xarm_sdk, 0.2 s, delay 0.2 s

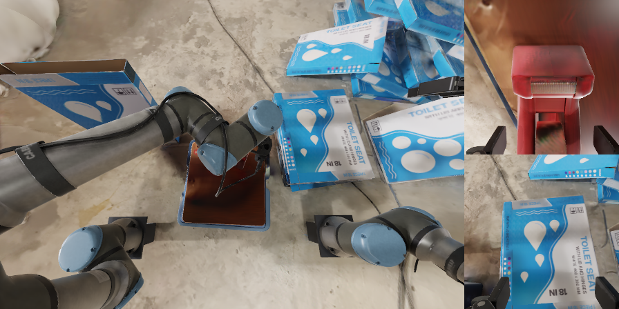R 378 -502 620, 49 0 -87, -1 -100 -1, 87. L 323 5 366, 10 26 -96, -93 36 0, 88. Camera 95 -2 968, 33 -1 -94, -1 -100 0
right.set_servo_cartesian([377.9, -502.3, 619.8, -179.5, -29.2, -0.9])
right.set_gripper_position(848)
left.set_servo_cartesian([323.2, 5.4, 366.3, -179.9, 16.1, -111.1])
left.set_gripper_position(850)

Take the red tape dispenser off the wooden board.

left.set_servo_cartesian([324.3, 7.4, 362.1, -180.0, 16.1, -111.1])
